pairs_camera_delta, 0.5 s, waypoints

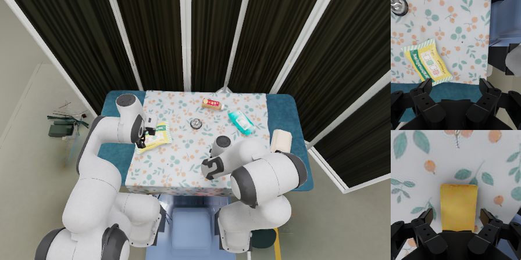R 123 205 1244, -2 46 89, 42 81 -41, 85. L -251 41 1030, -1 46 89, -6 89 -46, 85. Camera 1237, 2 -47 -88

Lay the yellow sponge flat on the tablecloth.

R: position x=-1 y=+13 z=+18 rotation rx=-0.5 ry=+0.5 rz=+0.9
